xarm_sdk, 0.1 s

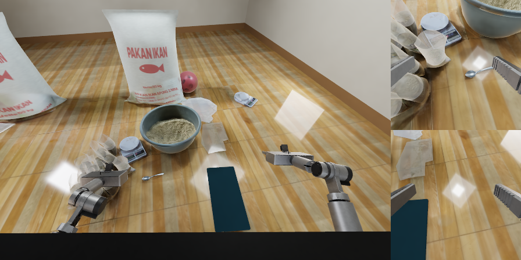R 654 -390 295, 73 2 -68, -1 -100 -4, 92. L 595 387 247, 75 0 -67, 1 -100 1, 92. Base. Head 0 45. Camera 141 -1 990, 70 1 -72, 0 -100 -1
right.set_servo_cartesian([653.6, -389.8, 295.5, -176.5, -46.7, -3.1])
right.set_gripper_position(850)
left.set_servo_cartesian([594.6, 386.6, 247.4, 179.1, -48.2, 1.5])
left.set_gripper_position(850)
base.move(0.0, 0.0, 0.0)
head.move(0.0, 44.8)

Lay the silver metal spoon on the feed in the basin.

right.set_servo_cartesian([653.5, -389.8, 295.3, -176.5, -46.7, -3.1])
left.set_servo_cartesian([594.7, 386.6, 247.4, 179.1, -48.2, 1.5])
base.move(8.9, 4.6, -0.9)
